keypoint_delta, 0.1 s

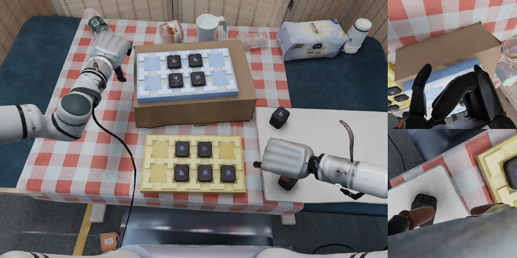R 222 650 253, 0 100 0, -88 0 48, 47, tips -5 88 130, -13 126 157, -17 76 90, -33 82 79, -47 83 64. L -186 582 543, 41 89 21, 9 -27 96, 74, tips 30 82 134, 44 144 144, 33 86 79, 49 84 69, 60 88 52. Camera 723, 2 87 50, 100 -2 0

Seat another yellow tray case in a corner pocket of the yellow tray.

R521502499503500491498500510t500500500i500500500 L500500500500501496501499505t500500500i500501500
